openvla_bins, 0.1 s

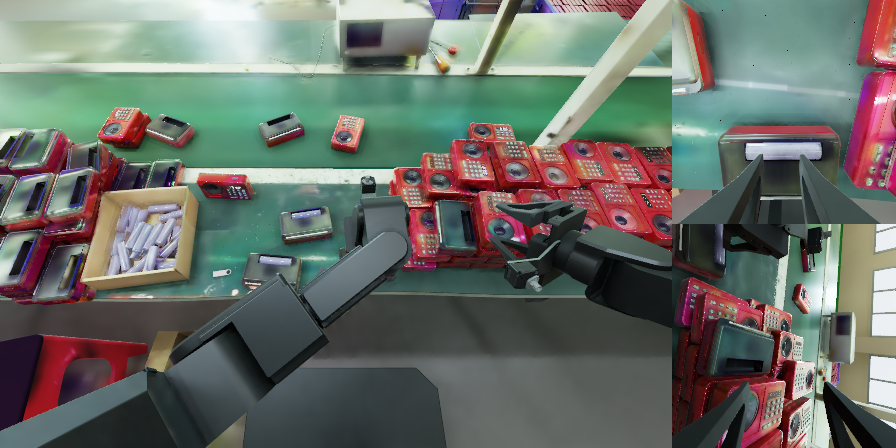R 261 1 470, -48 -37 79, -10 -88 -47, 57. L 64 43 603, -1 32 95, 100 -7 4, 28. Base. Camera 605, 0 -50 -86

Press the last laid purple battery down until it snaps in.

128 128 128 128 128 128 147 129 127 129 129 128 128 70 128 128 128
